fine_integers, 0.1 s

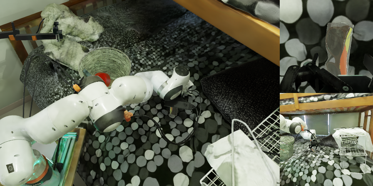R 507 -587 34, 12 0 -99, 11 99 1, 87. Camera -289 -461 1134, 62 6 -78, 9 -100 0
50692,-58733,3441,1653,30170,69,8742

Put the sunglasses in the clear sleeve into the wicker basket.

51314,-59468,2163,1634,29980,-186,8742
